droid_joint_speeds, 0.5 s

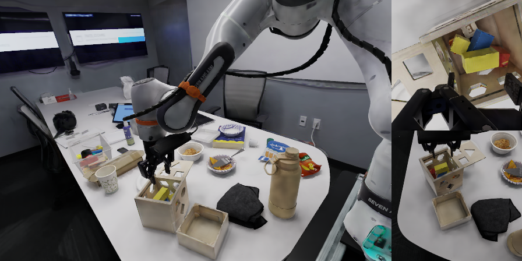R joints -15 40 44 -111 -42 137 44, 559 275 175, 3 1 -100, -14 99 1, 65. Camera 32 516 603, 71 -57 -42, -66 -75 -10

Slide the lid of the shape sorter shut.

[-0.05, 0.01, -0.14, 0.09, 0.10, 0.00, 0.42, 1.00]
